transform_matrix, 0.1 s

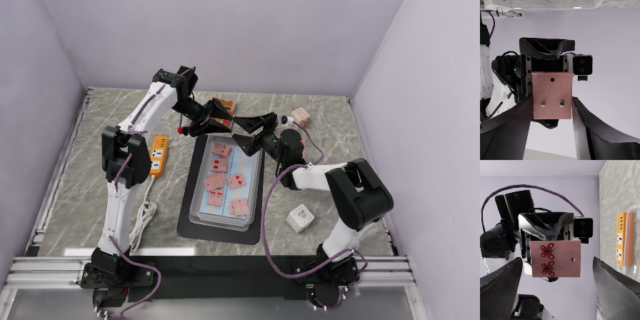R 390 -42 216, 77 64 -2, -2 -1 -100, 77. L 395 -7 219, -20 -78 -59, 97 -25 0, 43. Camera -185 21 933, 53 -7 -84, -4 -100 7
right matrix: 0.636 -0.016 0.772 0.390 -0.772 -0.005 0.636 -0.042 -0.006 -1.000 -0.016 0.216; gripper: 0.077
left matrix: 0.145 0.969 -0.200 0.395 0.575 -0.247 -0.780 -0.007 -0.805 -0.002 -0.593 0.219; gripper: 0.043

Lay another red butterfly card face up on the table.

right matrix: 0.626 -0.008 0.780 0.393 -0.780 -0.014 0.625 -0.033 0.006 -1.000 -0.015 0.216; gripper: 0.078
left matrix: 0.145 0.969 -0.200 0.395 0.577 -0.247 -0.779 -0.007 -0.804 -0.002 -0.595 0.219; gripper: 0.038
